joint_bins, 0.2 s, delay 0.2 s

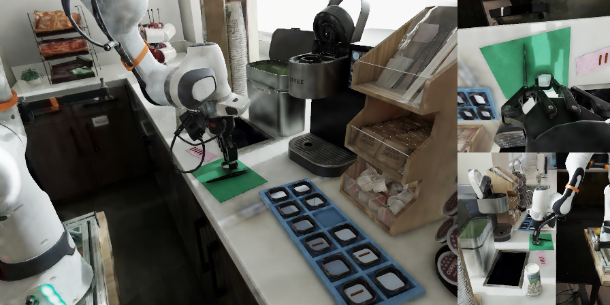R joints 3 8 12 -142 -11 157 31, 486 132 20, 12 -1 -99, 13 99 0, 41. Camera 193 -551 468, 34 80 -49, 89 -44 -9

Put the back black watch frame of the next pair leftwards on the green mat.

129 128 127 128 128 128 128 4
